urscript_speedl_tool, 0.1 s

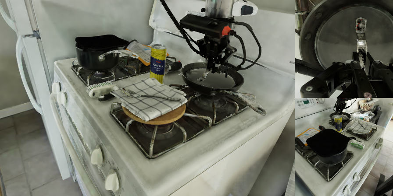R 226 248 595, 11 99 8, -58 0 81, 16. Camera 351, 2 53 85, 100 -4 0

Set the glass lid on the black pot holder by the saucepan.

speedl(in_tool([0.001, -0.002, -0.012, 0.00, 0.00, 0.00]), a=5)
rq_move(255)
